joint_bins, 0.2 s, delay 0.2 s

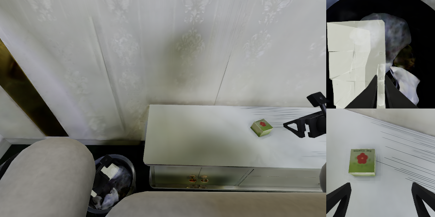R joints 25 45 43 -121 16 48 -55, 465 -449 559, 67 24 -70, 35 -94 1, 79. L joints 15 60 -22 -96 23 23 -16, 344 321 278, 33 -22 -92, -54 -84 0, 8. Torso joints 322. Base. Camera 67 58 1044, 70 0 -72, 1 -100 0

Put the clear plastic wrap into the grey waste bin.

128 128 128 128 128 128 128 228 128 123 128 134 124 126 127 0 128 128 128 128
